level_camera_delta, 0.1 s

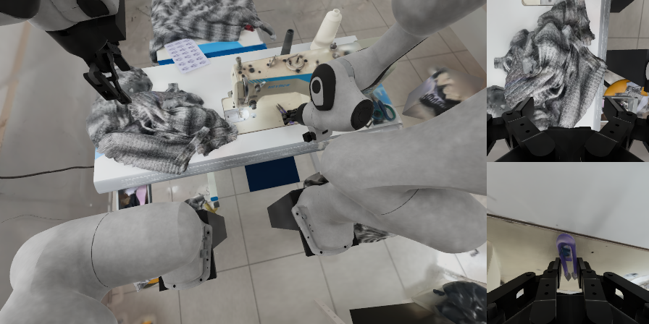R 177 633 412, -31 80 52, -87 -1 -49, 19. L -265 341 300, 0 100 3, 21 3 -98, 85. Camera 660, 0 95 32, 100 0 0

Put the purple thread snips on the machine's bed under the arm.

R499500502501500500515
